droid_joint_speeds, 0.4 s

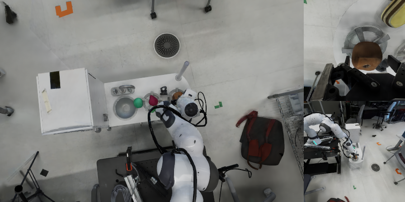R joints -21 73 6 -90 23 178 -55, 632 -187 70, 27 3 -96, -21 98 -2, 87. Camera 496 -5 1439, 10 0 -99, -10 -99 -1

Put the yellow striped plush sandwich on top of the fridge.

[0.32, -0.18, -0.21, -0.34, 0.37, 0.01, 0.53, 0.06]
